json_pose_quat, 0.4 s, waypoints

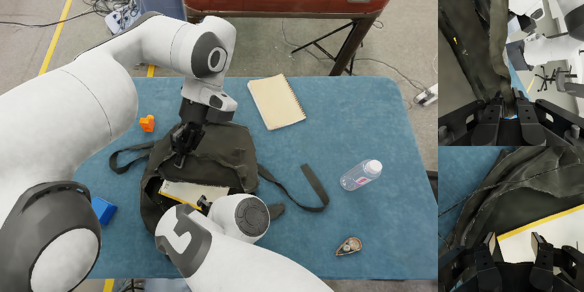R 342 7 58, 16 25 -95, 56 77 30, 50. L 449 82 232, -73 30 -62, -48 42 77, 9. Camera 216 -19 861, 39 1 -92, 1 -100 -1
{"right": {"position": [0.342, 0.007, 0.058], "rotation": [0.040, 0.303, 0.941, 0.146], "gripper": 0.050}, "left": {"position": [0.449, 0.082, 0.232], "rotation": [0.278, 0.422, -0.794, -0.337], "gripper": 0.009}}

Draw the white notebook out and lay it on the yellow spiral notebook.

{"right": {"position": [0.347, 0.000, 0.042], "rotation": [0.042, 0.302, 0.941, 0.144]}, "left": {"rotation": [0.278, 0.422, -0.795, -0.336], "gripper": 0.000}}
